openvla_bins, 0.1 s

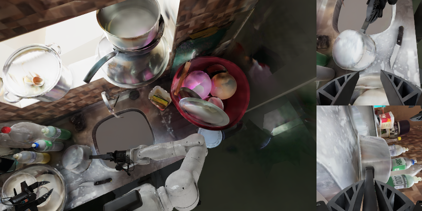R -338 301 1053, -100 7 4, -6 -43 -90, 15. L -529 393 863, 38 -13 91, 46 88 -7, 43. Camera 1159, 0 -26 -96

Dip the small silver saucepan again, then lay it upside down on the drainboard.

128 129 130 143 126 128 0 128 128 128 128 128 128 124
